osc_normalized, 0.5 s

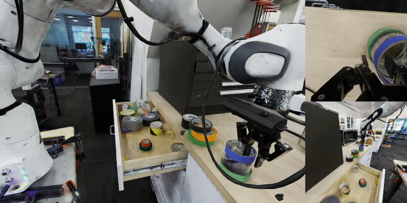R 601 -374 88, -1 1 -100, 16 99 0, 30. Camera 180 -539 388, 44 82 -36, 88 -47 2

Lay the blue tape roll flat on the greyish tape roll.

[0.009, -0.009, 0.000, -0.009, -0.018, 0.014, 0.29]
